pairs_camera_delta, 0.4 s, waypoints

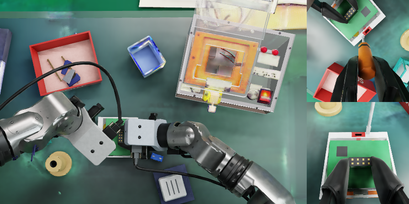R -68 74 826, -85 7 53, 2 -99 16, 26. L -128 46 744, 13 18 98, -72 70 -3, 17. Camera 859, 1 -15 -99

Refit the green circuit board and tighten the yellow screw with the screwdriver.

R: position x=+6 y=+2 z=+5 rotation rx=+0.5 ry=+3.0 rz=-0.2 grip=-26 | L: position x=-2 y=+3 z=+4 rotation rx=+0.1 ry=-0.4 rz=+0.4 grip=-17
